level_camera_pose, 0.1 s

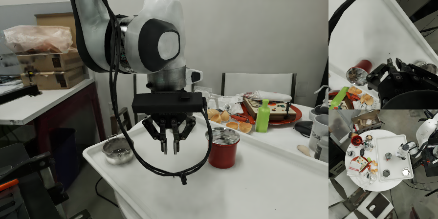R -2 310 471, 0 100 0, -99 0 12, 20. Camera 403, -2 39 92, 100 6 0
R499577368500600500401500512020

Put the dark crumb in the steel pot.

R501580367500600500401500515020
